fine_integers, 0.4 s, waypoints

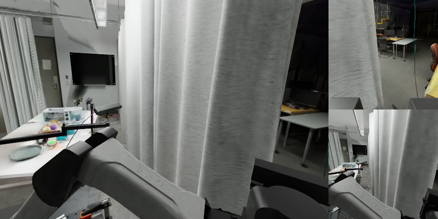R 491 -312 255, 89 45 0, 45 -89 -2, 20. Camera 134 -440 534, 51 83 -25, 86 -52 3
49119,-31219,25495,-19628,-4447,-19462,1999

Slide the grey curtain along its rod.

48934,-30967,25567,-19628,-4369,-19404,0
